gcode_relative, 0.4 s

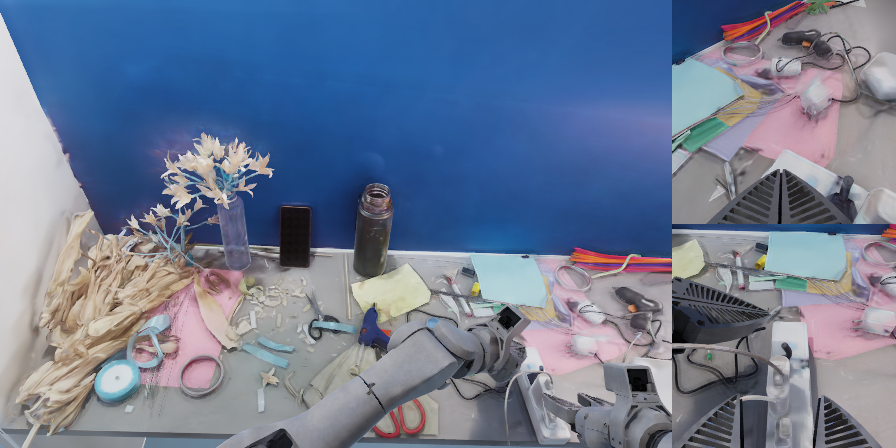R 361 -393 122, 66 1 -75, 2 -100 1, 56. L 490 -361 80, 43 -66 -61, -83 -55 0, 0. Camera -35 39 876, 75 -2 -66, 1 -100 3

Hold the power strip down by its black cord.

T1 G91 G1 X0.0 Y0.0 Z0.0 A0.0 B0.0 C0.0 S55.5
T2 G91 G1 X2.0 Y0.6 Z0.1 A0.5 B0.1 C-0.1 S0.0
